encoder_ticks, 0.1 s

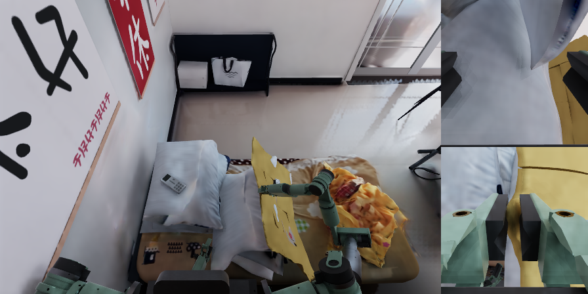R joints 134 -57 -85 -110 66 108 54, 491 -275 573, 42 46 -78, -2 -86 -51, 8. L joints 86 105 140 70 98 -43 -20, 335 -10 287, 91 -38 -14, 17 3 99, 72. Camera -109 -61 1609, 65 0 -76, 0 -100 0
3577,1404,1081,791,2804,3276,2662,8,3032,3239,3642,2843,3158,1564,1817,72

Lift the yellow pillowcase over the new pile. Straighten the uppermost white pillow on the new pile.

3577,1404,1081,791,2804,3276,2662,0,3029,3234,3646,2851,3131,1557,1841,75
